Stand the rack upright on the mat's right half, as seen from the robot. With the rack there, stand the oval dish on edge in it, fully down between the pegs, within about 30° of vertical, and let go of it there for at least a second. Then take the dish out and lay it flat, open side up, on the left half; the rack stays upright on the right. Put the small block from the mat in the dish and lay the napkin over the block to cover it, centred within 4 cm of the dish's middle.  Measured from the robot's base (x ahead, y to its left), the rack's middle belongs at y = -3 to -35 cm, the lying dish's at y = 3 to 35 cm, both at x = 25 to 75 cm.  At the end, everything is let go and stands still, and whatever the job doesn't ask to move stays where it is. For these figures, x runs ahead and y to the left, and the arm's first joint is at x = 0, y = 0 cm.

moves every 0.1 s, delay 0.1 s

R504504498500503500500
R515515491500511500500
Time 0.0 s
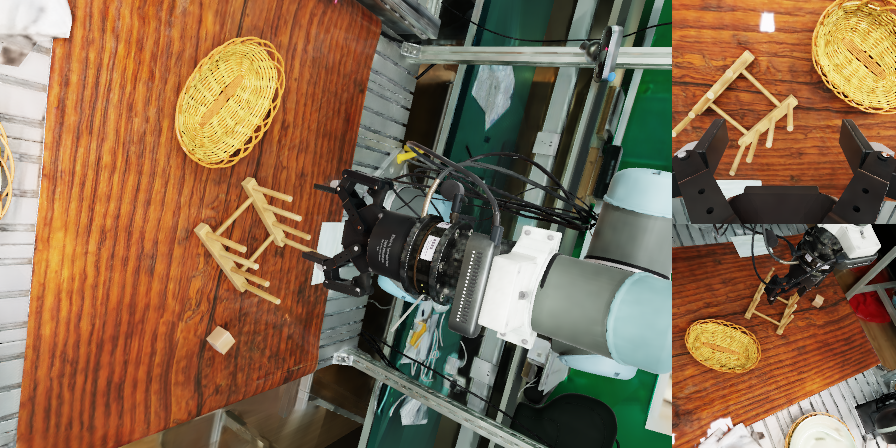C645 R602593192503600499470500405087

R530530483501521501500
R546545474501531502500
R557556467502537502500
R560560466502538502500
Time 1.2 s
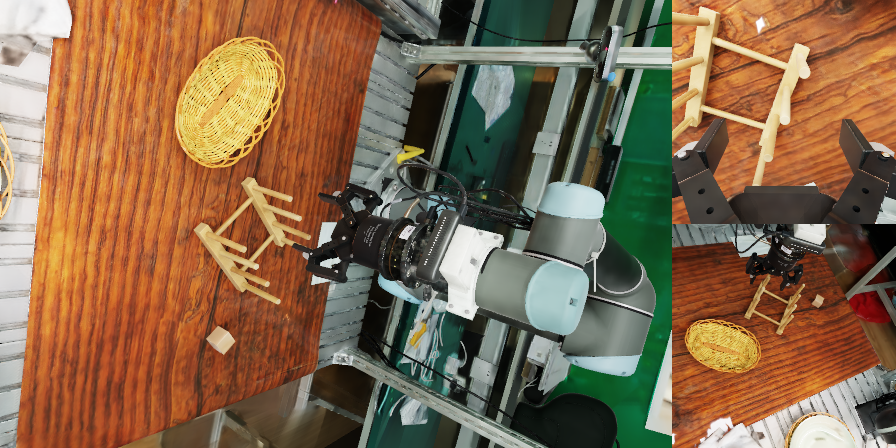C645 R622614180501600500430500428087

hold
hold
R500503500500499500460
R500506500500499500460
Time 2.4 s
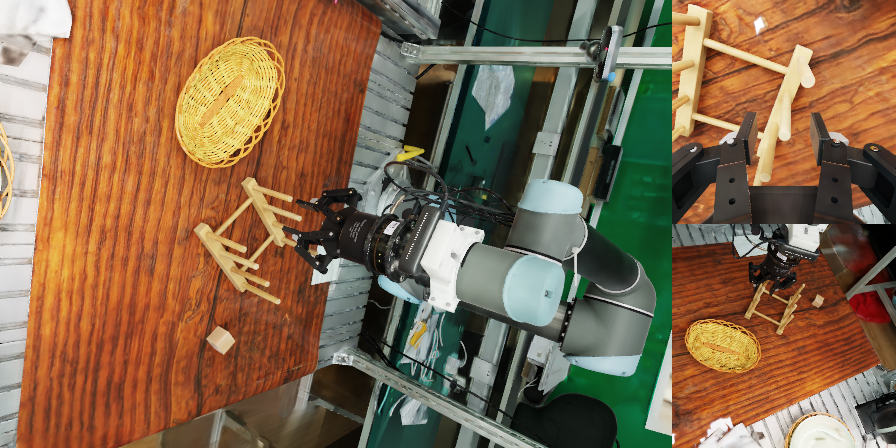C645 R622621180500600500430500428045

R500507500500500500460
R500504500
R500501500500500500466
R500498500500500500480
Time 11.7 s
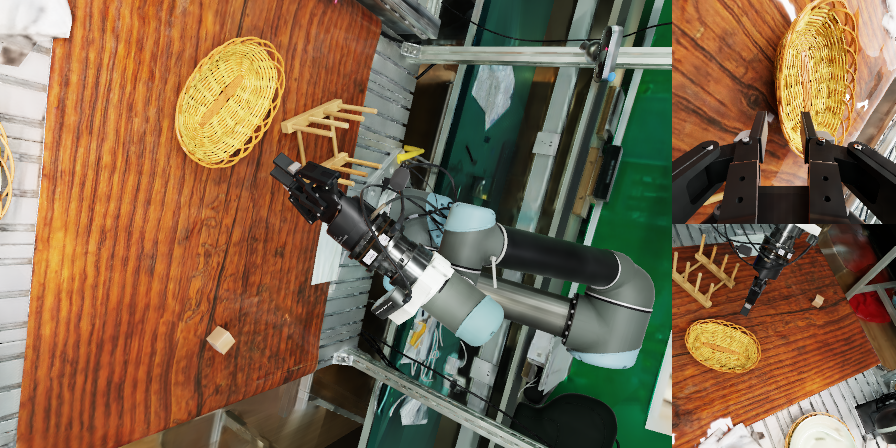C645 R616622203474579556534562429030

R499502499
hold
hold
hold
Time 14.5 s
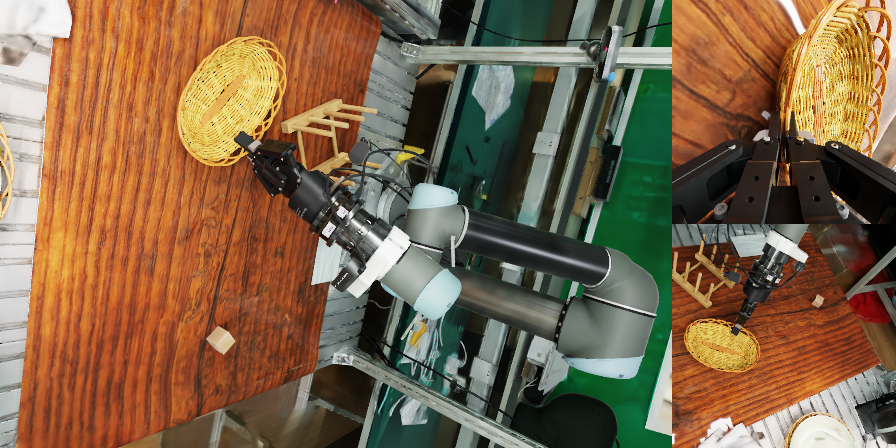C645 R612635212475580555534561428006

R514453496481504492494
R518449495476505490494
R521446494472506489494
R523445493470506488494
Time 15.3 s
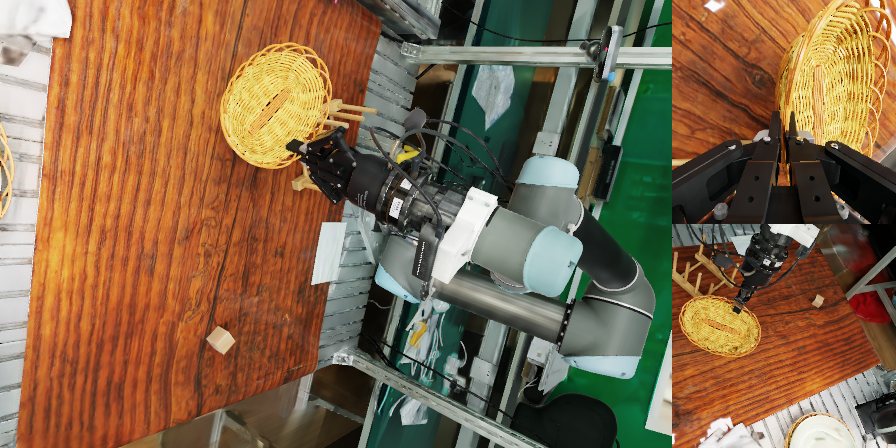C645 R620612210493598518534519408006

R523444492469507487494
R523444492468507487494
R523444492468507487494
R523444492468507488494
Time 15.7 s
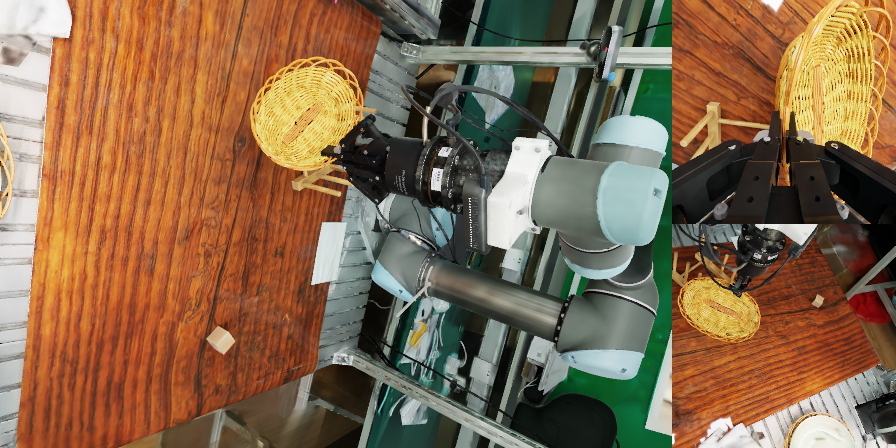C645 R626599208504600492529491405006

R523444492468507488494
R522445492469506488494
R522445493469506488494
R519453494474505489494
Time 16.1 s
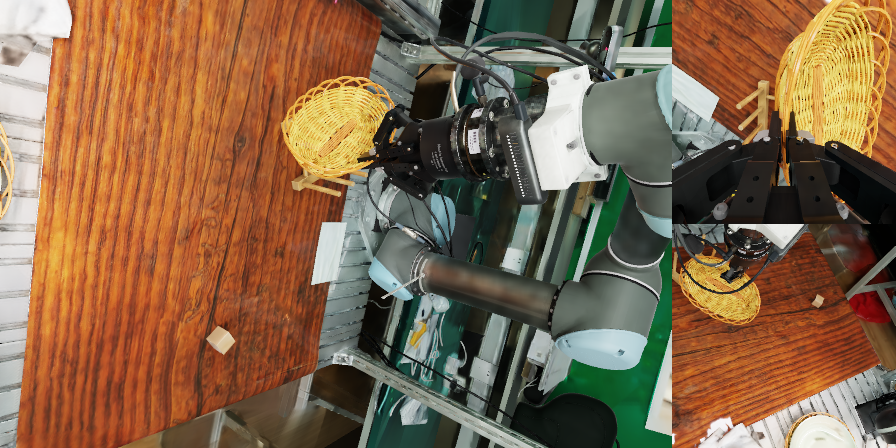C645 R631586206513593466521464409006

R516460495478505491494
R510472497485503494494
R506482498490502496494
R503490499495501498494
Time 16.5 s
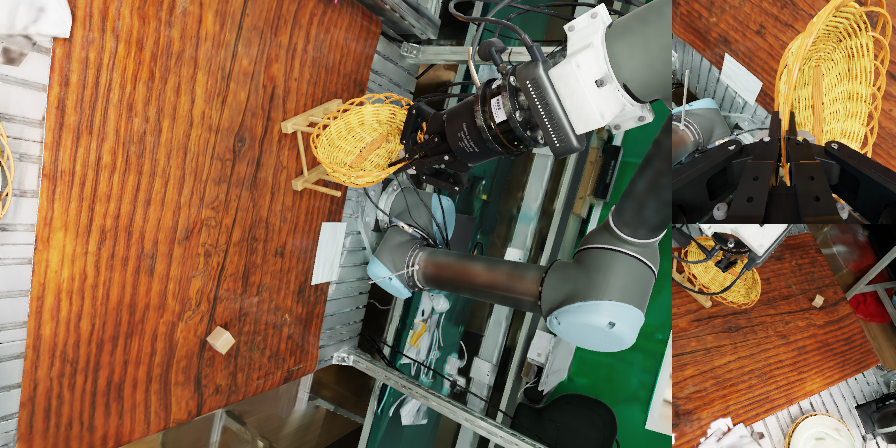C645 R635578205517585450515447416006

R501494500
R501497500
hold
hold
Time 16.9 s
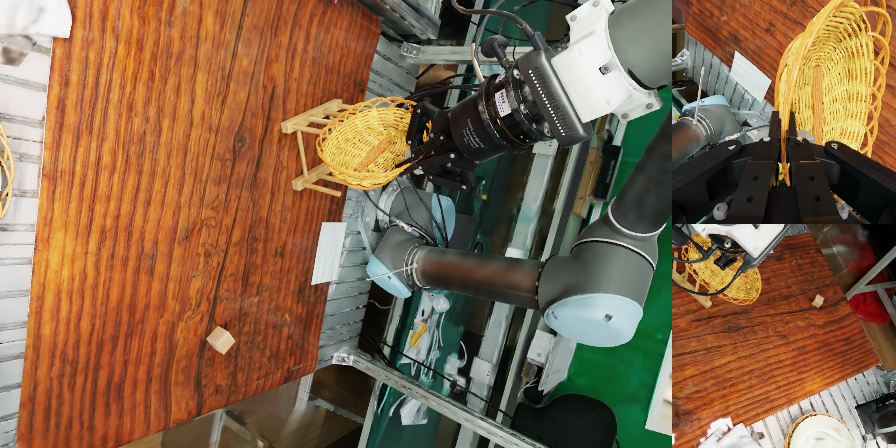C645 R635576204518583448515445418006

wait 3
R515504497493501497494
R548506491477504490494
R577502483461507485494
R582496481457508484494
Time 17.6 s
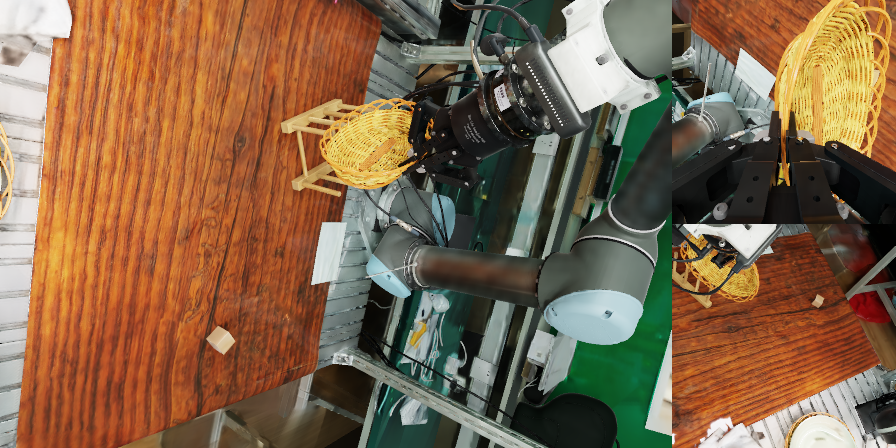C645 R641577203520577440511437423006

R565493484465506488494
R542492489476504493494
R523494494486503496494
R511497497493501498494
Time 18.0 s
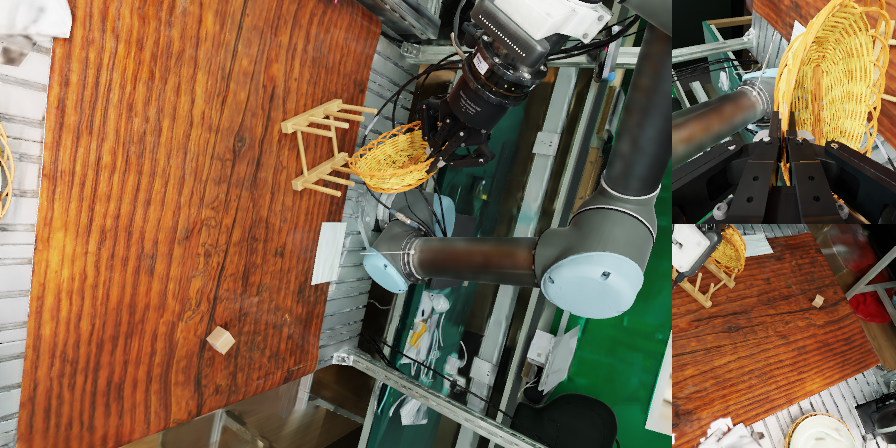C645 R656576199522555420501418443006

R505499498496501499494
R503500499
hold
hold
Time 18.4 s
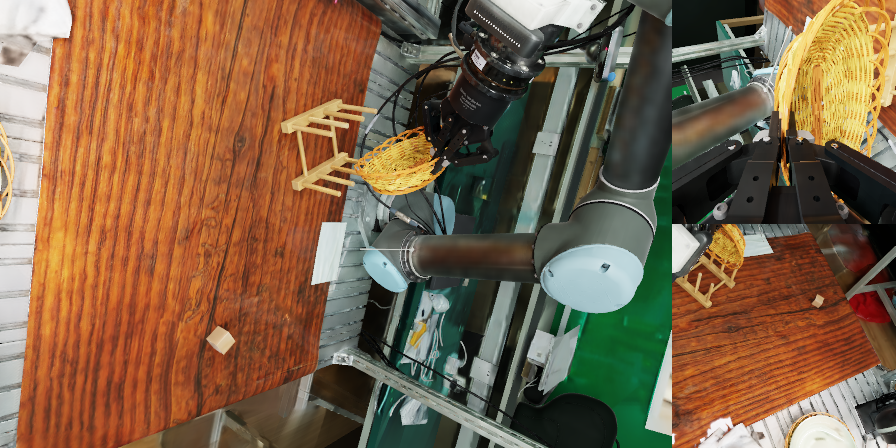C645 R658575199522552418500416446006

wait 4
R500503500
R500505500501499500494
R501510499
R502514499502498500494
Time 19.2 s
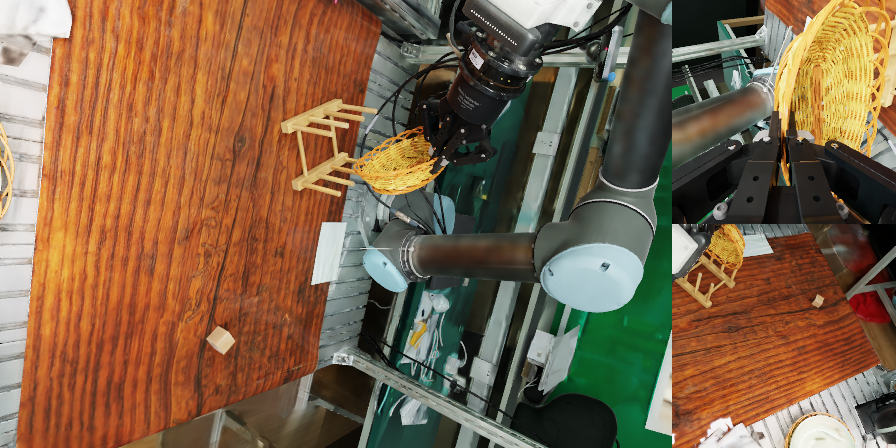C645 R658577199522552418500416446006

R502517498
R502519498
R502520498
R501521498
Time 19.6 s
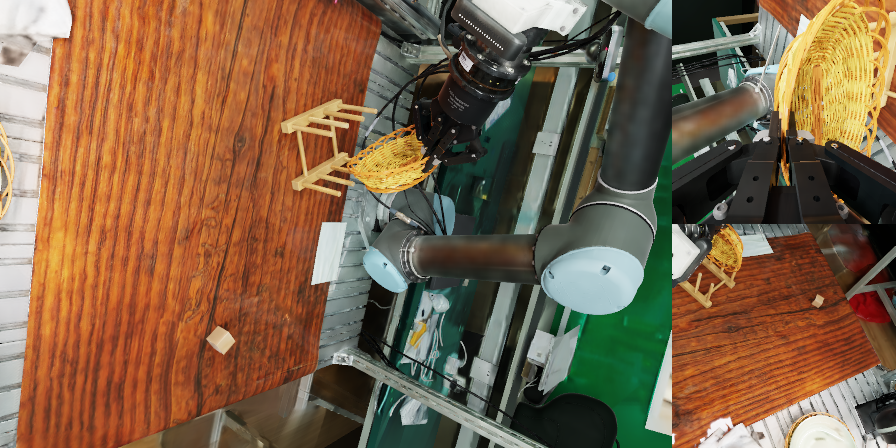C645 R658581199523553419500416445006

R501521498
R501521498
R501521497
R501521497
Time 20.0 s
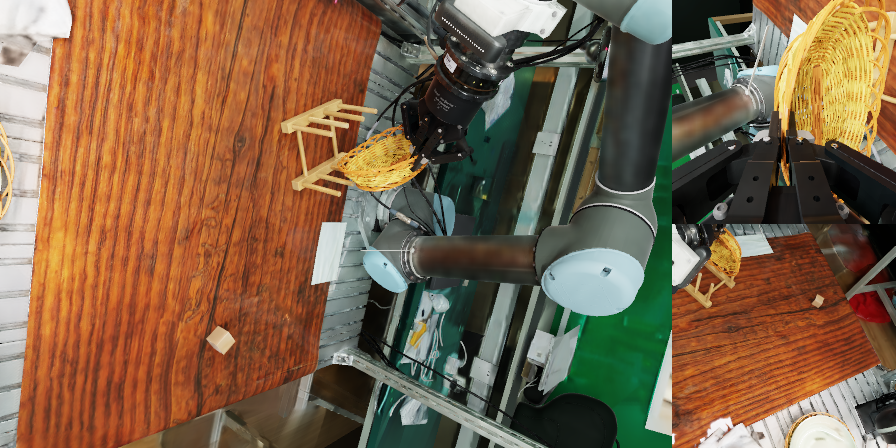C645 R658586198524553419501416445006

R501521497
R501521498
R500521498
R500522498
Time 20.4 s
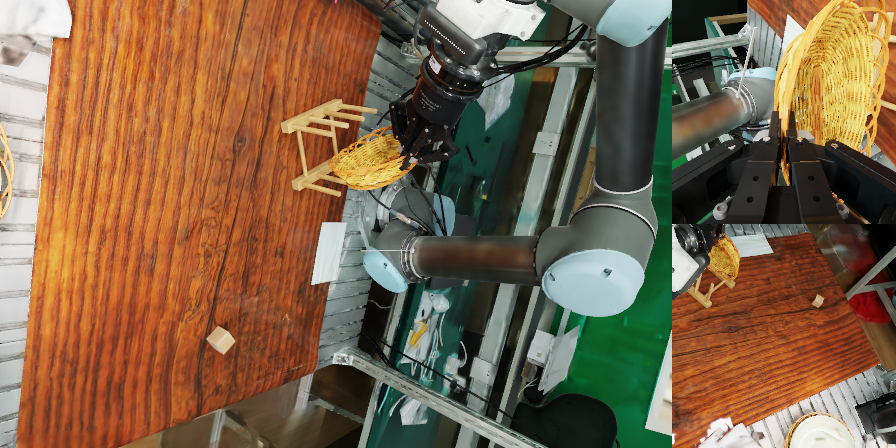C645 R658591198524553419501416445006

R500522497
R500522497
R500521496
R501521495
